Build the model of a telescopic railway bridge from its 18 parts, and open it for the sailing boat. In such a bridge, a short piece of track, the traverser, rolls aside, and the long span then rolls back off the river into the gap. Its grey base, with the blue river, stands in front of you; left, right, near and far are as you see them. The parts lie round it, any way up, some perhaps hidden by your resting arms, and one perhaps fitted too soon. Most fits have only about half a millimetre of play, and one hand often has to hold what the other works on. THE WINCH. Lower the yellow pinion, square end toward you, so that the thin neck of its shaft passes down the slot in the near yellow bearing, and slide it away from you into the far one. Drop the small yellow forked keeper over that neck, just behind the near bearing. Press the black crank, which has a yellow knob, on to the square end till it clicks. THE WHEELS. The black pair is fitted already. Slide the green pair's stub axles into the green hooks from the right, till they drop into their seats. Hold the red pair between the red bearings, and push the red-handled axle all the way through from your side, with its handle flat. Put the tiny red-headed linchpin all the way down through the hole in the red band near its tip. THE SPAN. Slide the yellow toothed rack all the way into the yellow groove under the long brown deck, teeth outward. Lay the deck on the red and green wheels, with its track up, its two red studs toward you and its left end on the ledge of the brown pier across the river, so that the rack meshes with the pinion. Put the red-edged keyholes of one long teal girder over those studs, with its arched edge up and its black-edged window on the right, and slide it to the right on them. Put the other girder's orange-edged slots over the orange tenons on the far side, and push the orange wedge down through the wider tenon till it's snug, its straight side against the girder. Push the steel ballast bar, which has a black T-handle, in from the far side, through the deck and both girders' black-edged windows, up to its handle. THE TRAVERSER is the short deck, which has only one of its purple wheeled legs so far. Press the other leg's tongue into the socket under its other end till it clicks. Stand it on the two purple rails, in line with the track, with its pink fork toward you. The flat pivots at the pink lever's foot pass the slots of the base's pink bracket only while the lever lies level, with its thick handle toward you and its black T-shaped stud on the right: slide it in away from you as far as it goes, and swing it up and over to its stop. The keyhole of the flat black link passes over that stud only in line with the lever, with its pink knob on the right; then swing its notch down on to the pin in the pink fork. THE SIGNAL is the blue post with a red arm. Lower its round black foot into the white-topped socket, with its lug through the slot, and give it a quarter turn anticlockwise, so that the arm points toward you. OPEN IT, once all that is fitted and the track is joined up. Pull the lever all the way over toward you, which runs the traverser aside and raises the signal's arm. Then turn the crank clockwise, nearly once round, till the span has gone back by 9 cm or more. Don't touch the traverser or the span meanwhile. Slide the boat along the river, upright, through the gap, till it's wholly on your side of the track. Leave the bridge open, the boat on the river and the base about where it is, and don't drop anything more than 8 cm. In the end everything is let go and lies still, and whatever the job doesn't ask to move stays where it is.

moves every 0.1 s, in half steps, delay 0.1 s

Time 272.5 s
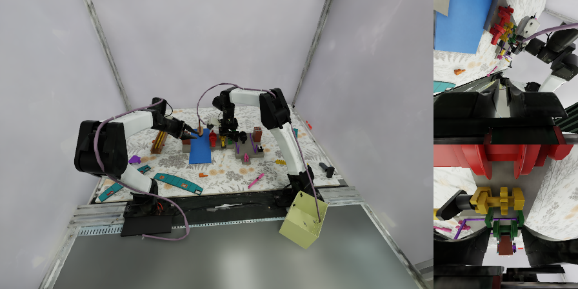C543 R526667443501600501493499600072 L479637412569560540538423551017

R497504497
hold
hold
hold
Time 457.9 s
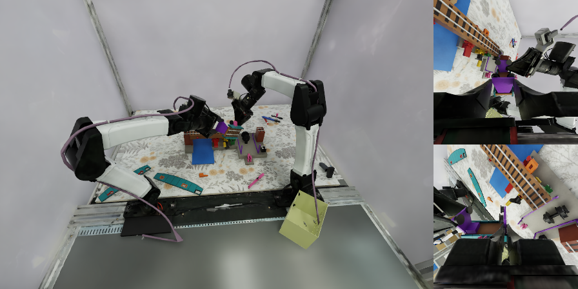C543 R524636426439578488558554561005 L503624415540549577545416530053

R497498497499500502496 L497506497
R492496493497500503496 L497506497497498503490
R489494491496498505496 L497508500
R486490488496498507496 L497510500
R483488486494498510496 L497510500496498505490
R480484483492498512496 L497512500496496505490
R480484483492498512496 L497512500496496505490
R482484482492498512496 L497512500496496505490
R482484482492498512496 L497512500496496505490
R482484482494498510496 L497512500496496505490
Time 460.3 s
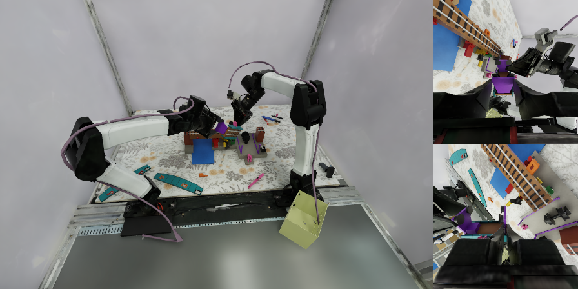C543 R523637426438577488557555561005 L503624415540550577546417530053

L498502496
L498502496
L497502497
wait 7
L498504499
L500504497
L498504499
L498504499
L498504499
L498504499
L500504497
L500504497
L498504499
L497504500
L497504500
L498504499
hold
L498504499
hold
L497502497
L497502497
hold
L498502499499500502517
L498504499499500502517
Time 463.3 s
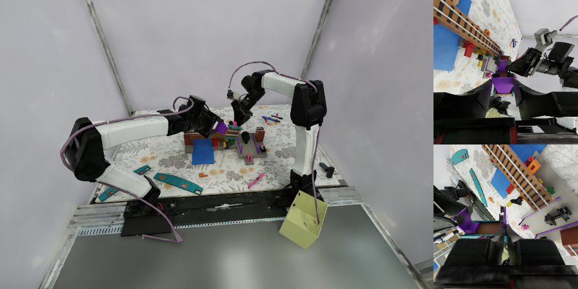C543 R523636426437577488556556561005 L503624414540549577546416530053

L498504499499500502517
R505504504 L502494501
R505506504 L502494501
R505506504 L502494501
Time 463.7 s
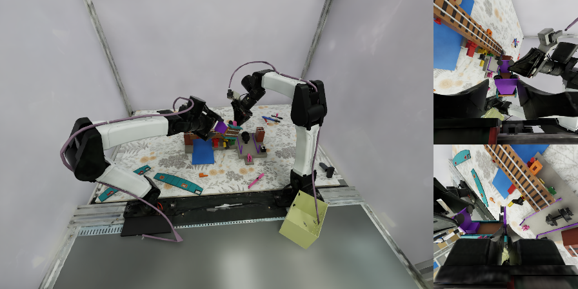C543 R522636426436576488556557561005 L502625414539551577547417531069

R505506504 L502494501
R505506504 L502494501
R505506504 L502494501
R505506504 L502494501
R505506504 L500494503
R505506504 L500494503
R505506504 L500494503
R502506504 L502494501
R503504503 L502492501
R500504503 L503492503
L503492503
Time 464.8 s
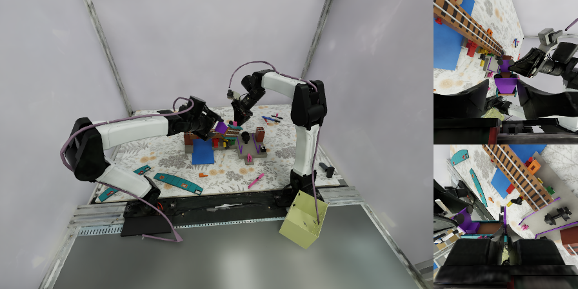C543 R523636426437577488556555561005 L502626414539551577547418531069

L502492501
L502492501
L500492503
L500494503
L502492501
L502492501
L502492501
L502494501
L502494501
L502494501
L500494503
L502494501
L502494501
L502494501
L502494501
L502494501
L502496501
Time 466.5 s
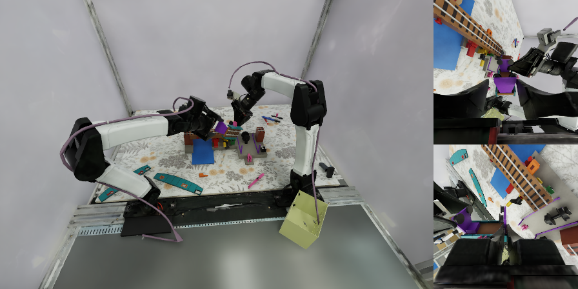C543 R523637426437577488557555561005 L502625414539551577547417531069

L500496503
hold
hold
hold
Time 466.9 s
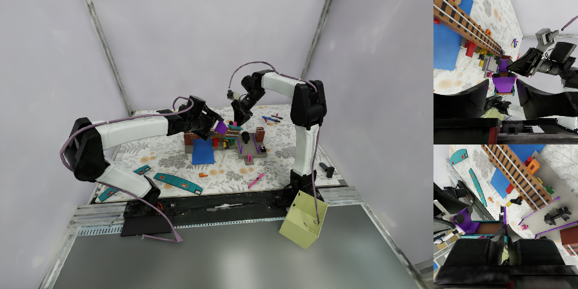C543 R523637426437577488557555561005 L502624414539550577546417531069

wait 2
R509500505501504496496 L498498493
R515502510502506494496 L496494486
R527506518503512487496 L490486475500500503500
R540508524504518483496 L479482469500498506500
R549508529504526480496 L480486477506496518500
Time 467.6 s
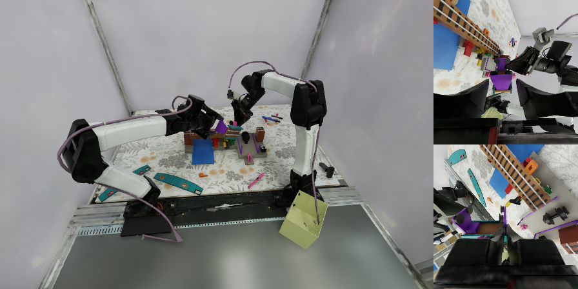C543 R524637427439579490559553561005 L502621412541548578545415528069

R556506533504530480496 L479496490508492531500
R561502534503540479496 L481508507512488544500
R564500533504546477496 L482518518514486554500
R560496528501552480496 L479526527515484563505
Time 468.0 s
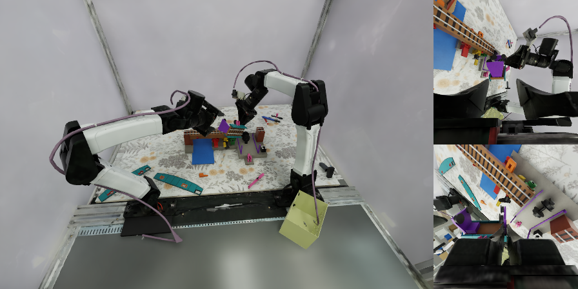C543 R530639433446584498572547551005 L503614411535544582552417522069

R559490524500558482496 L480526530516482564505
R548488515495560485496 L478522531518480565505
R538488514491562489496 L479520534519478564500
R525490508487562494496 L479522534517476560500
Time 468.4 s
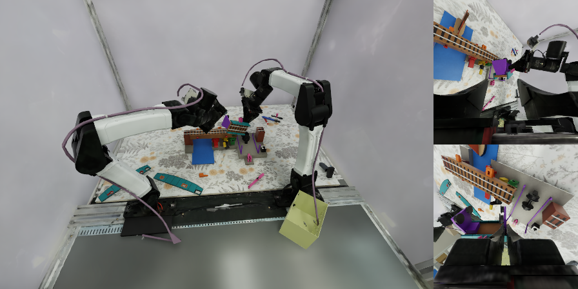C543 R536638436453588509585542531005 L504614416520542588568429518075

R517490504483562498496 L476522534515476553500
R504488498479562503496 L474528530509482542500
R495484493476560506496 L471528528505486531500
R487482491474558509496 L476526519502490523500
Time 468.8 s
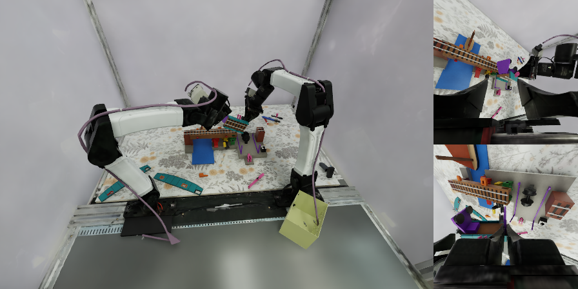C543 R535637437455589512589545504005 L504615420508538592577439519075

R482482490472556511496 L481522513501494517500
R476482488468554512496 L484522510498494514500
R468480485466552515496 L484524510498494514500
R459480480462548517496 L484524510497494513500
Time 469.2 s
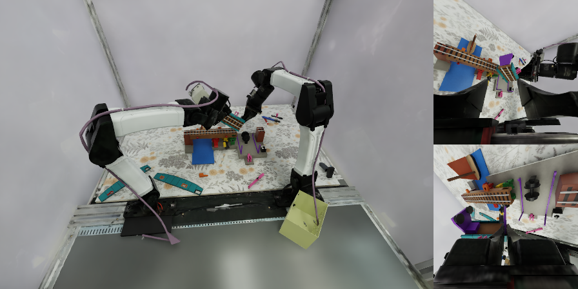C543 R533636437455588512585547475005 L503614420507537593578440518075

R453478478460546519496 L484524510497494513500
R449480477457542519496 L486522507498494511500
R450484478455542519496 L490518502498496509500
R450486481452542519496 L491512498498498506500
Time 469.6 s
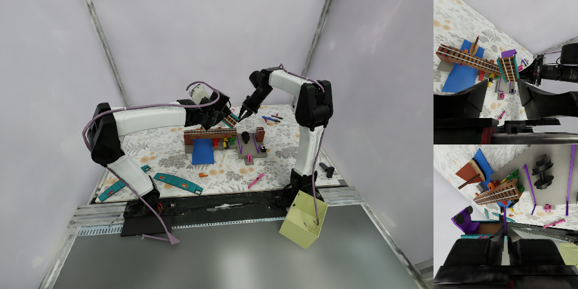C543 R526633435450586507574547452005 L502616422503537593580443520075

R450490481452542519496 L494510498
R452490480452542519496 L495510496
R453490481453540521496 L497508497
R465496483463530516496 L497508497
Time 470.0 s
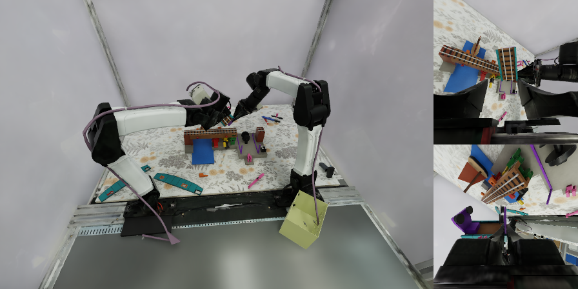C543 R520631434443582501559541430005 L502617422502538592580444521075

R470500482466526515496 L498506499
R473502482470520514496 L498504499
R474502481473518513496 L500504500
R474500481475516513496
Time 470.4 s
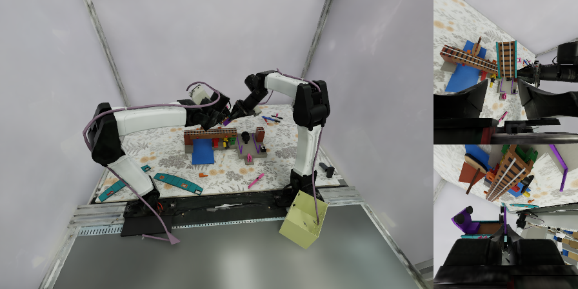C543 R516631433439579497548534419005 L501617421502538592581445521075

R480500483481512510496
R482496482482508511496
R483492480482508511496
R484492479482506511496
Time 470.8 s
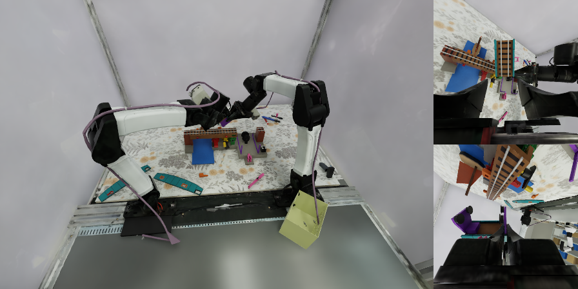C543 R514631432436577494542529414005 L501617422502538592581445521075

R489496480487504510496
R492496482492502506496
R495498485495500506496
R497498485
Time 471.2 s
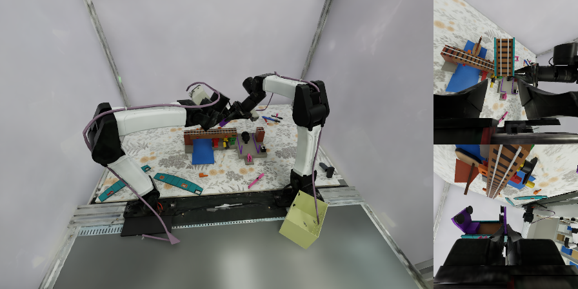C543 R513631431434575493540526412005 L501617421502539592581445521075

R497498485
R497498485
R499496486
R498490490
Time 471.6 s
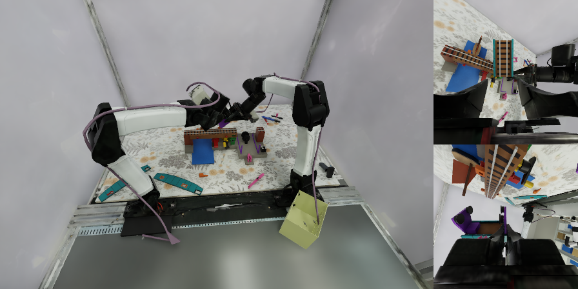C543 R512632430434574491540524412005 L501617421502539592581445521075

R500486494
R500488497
R501492498
hold
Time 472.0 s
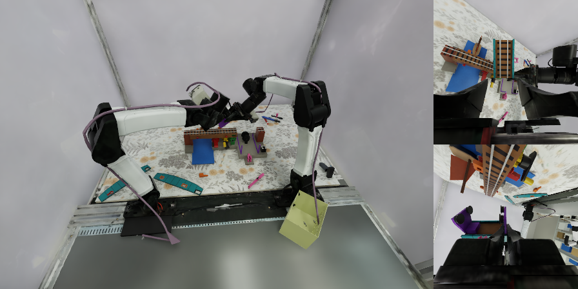C543 R512630429432573491540526412005 L501617421502539592581445521075

hold
R502504501
R502504501
R502504501
R502504501
R502504501
R502504501
R502504501
R502504501
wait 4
L500498506503500500500
L501498511
L502504525504500501500
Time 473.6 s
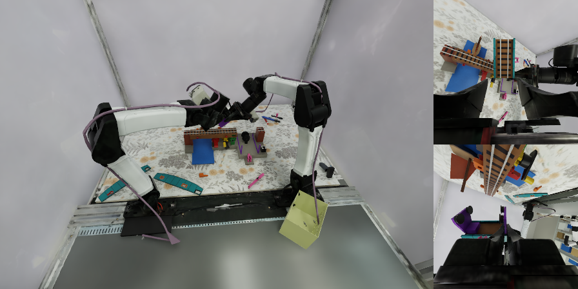C543 R512630429432573491540526412005 L501617422502538592581445521075

L503508537
L505508528
L508506528
L509502523
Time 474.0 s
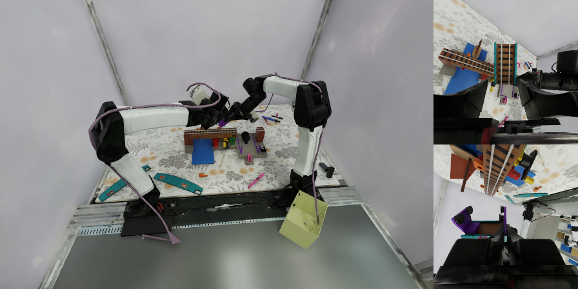C543 R512630429432573491540526412005 L501619426501538593581445522075

L506502526
L506502521
L507500516
L508500515
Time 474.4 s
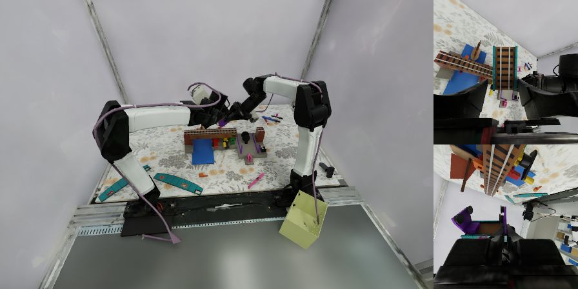C543 R512630429432573491540526412005 L501621430501538593581445522075

L506500518
L505500515
L507498514
L507496514
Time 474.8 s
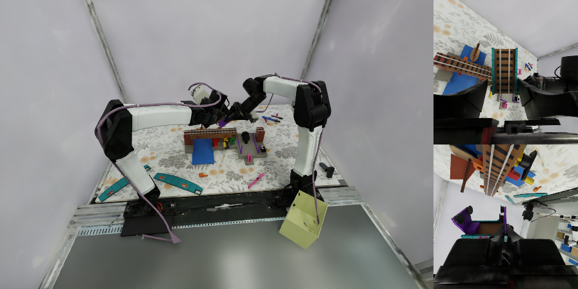C543 R512630429433573491540526412005 L501622432501538593581445522075

L507494511
L505494507
L506490502
L506490502
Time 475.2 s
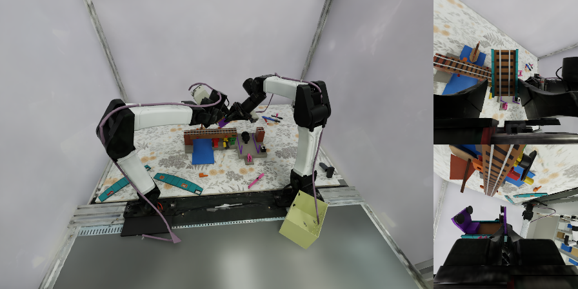C543 R512630429433573491540526412005 L501622433501538593581445521075

L504490501
L504490501
L504490501
L504492501
L504492501
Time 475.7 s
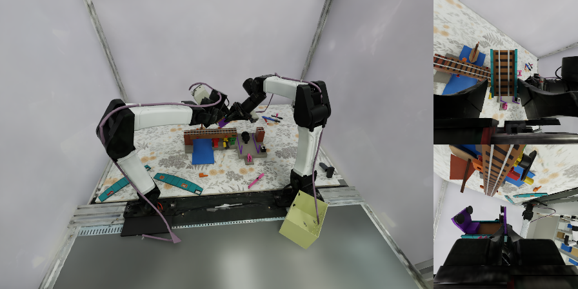C543 R512630429433573491540526412005 L501622433502538593581446521075

L503492500
L503494500
L503494500
L503492500
L503494500
L502494501
L502494501
L503494500
L502494501
hold
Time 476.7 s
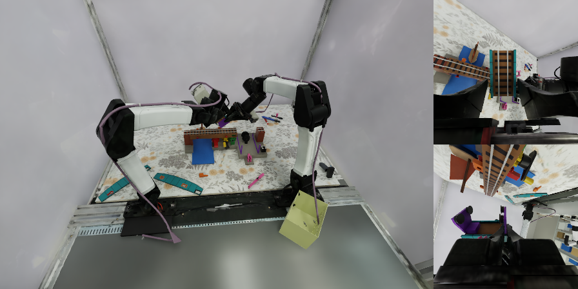C543 R512630429433573491540526412005 L502621434502537593581445520075

hold
hold
hold
L500500500501500498460
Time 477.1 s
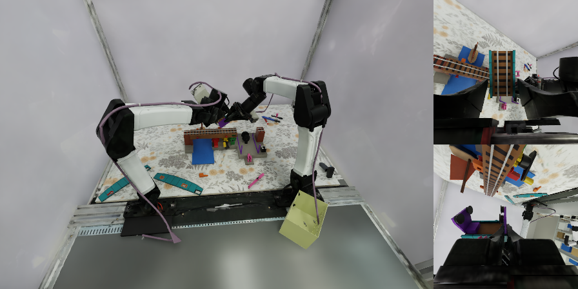C543 R512630429433573491540526412005 L502621434502537593581445520075

L500502500501500498460
L500500500500500500460
L503500500501500498460
L503500500501500498460
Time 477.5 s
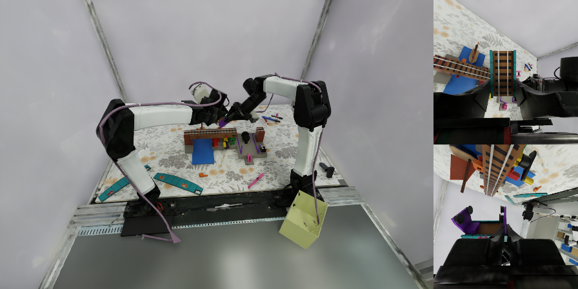C543 R512630429433573491540526412005 L501621434502537593581446520058

L503500500501500498460
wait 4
R500500500500500500515
R500500500500500500515
R500500500500500500513
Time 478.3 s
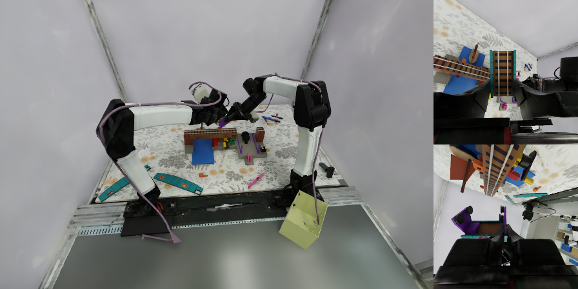C543 R512630429433573491540526412017 L502621434502536593581444520058

L497506497
L495508496
L494508498
L494508498
L494506498
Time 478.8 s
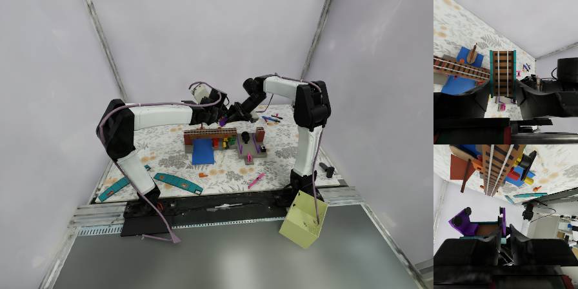C543 R512630429433573491540526412019 L502621434502536593580444520058

L497504497
L497502497
L497502497
L497502497
L497502497
L496502499
L496502499
hold
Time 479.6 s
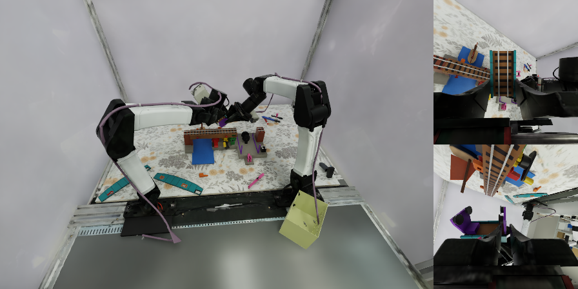C543 R512630429433573491540526412019 L502621434502537593581445520058

hold
hold
hold
hold
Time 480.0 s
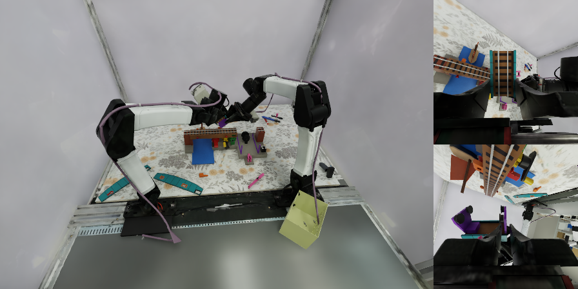C543 R512630429433573491540526412019 L502622434502537593581445520058

R504494501
R513488503
R526474504
R536458504
R547452501500500500500
R552450495
R561460484500502497500
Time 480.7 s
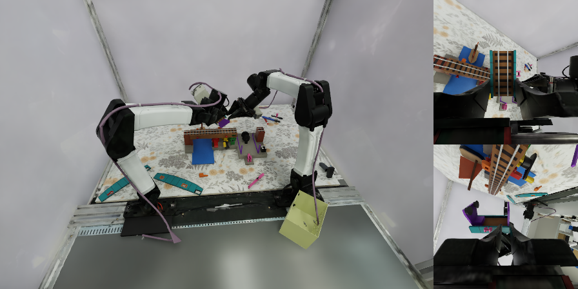C543 R518625432433574494538527412019 L502622434502537593581445520058

R571464479504502498500
R581476470508506497500 L504498501499504504490
R592486463512508495500 L507500504496508507490
R571498461508506494500 L509498502496508507490
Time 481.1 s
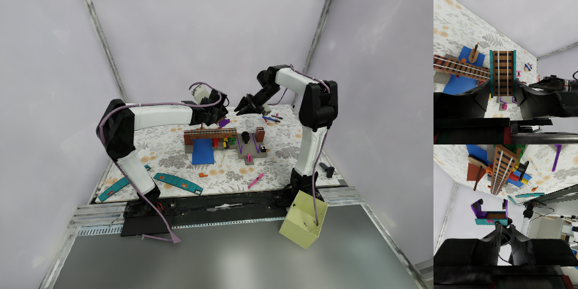C543 R529621432433574499534529411019 L501622434502537593581446520058

R569512462508506491500 L517498504494516513490
R572522465506508490500 L525496508493520518490
R586532461506510487500 L534494513490526521490
R569520472508508488500 L528496513491522516490
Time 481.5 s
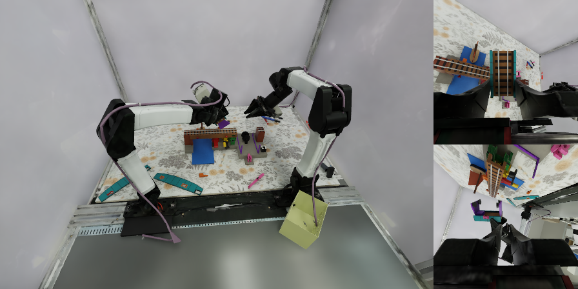C543 R540623427436576504530530409019 L503622433505540592586451517058

R569518472509508489500 L525500514492522519490
R570524468506510490500 L524504512490524521490
R584536461505514488500 L529500515490526523490
R571528469503514490500 L527498515492524519490
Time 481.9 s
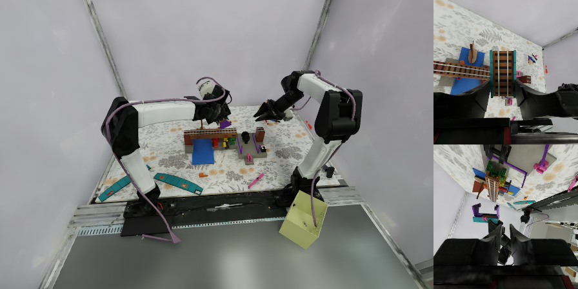C543 R551625424439578512524532408019 L506622434509544589591459511058

R569524469506514490500 L526500512490526521490
R570528468505514488500 L526502512489528522490
R574534463503516487500 L529500515489530522490
R580532466505520485500 L537502516488536526490
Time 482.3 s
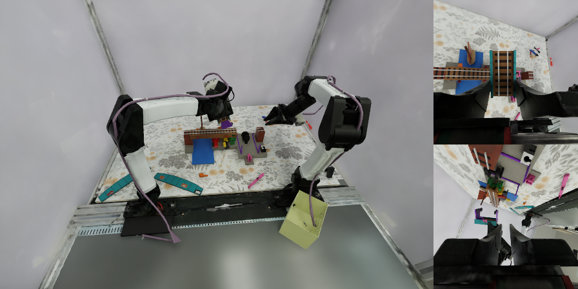C543 R562628421444580520515534407019 L509622435514549586595467503058

R572530465505518485500 L539504515488542529490
R557526470502514489500 L544504514487548531490
R542524476501510490500 L544506514487552531490
R521520481498502493500 L543506511487554531490
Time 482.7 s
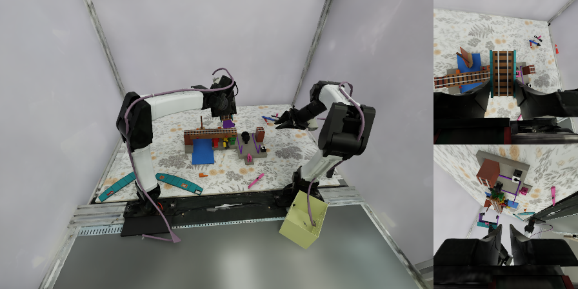C543 R572630418450582529506537407019 L515622437522556580597479487058

R508518481 L543506511488556529490
R503514484 L543508508489558528490
R502514486 L544508507489558525490
R502512486 L543508505490560523490
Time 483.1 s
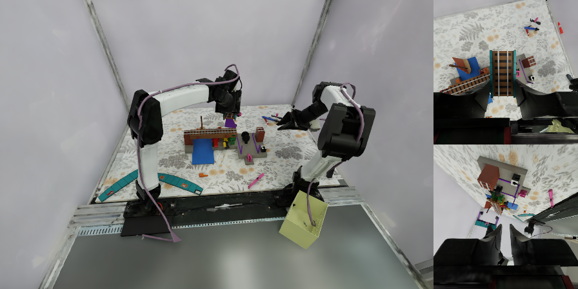C543 R573630418451582529507537407019 L521623439532563571594491466058

R502512486 L544506507493562520490
R502510489 L543508505493562518490
R501506490 L544508504494564516490
R501502493 L544508504495564512490
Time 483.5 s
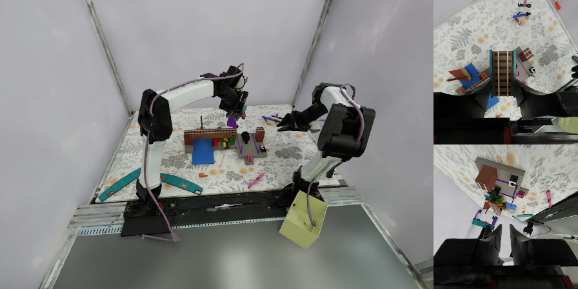C543 R573632417452583528508536407019 L526624440542569559583497444058

R501502496 L544508501497566510490
L543510500498566509490
L543508500498566506490
L543510500499566504490
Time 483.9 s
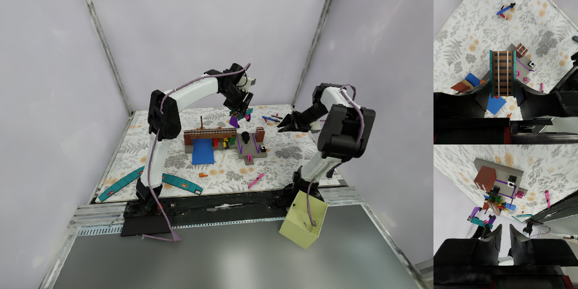C543 R573632416452583528508535407019 L532625442552572546566501425058

L539512497499568502490
L536516494498568499490
L536520492500568497490
L535522490500568494490
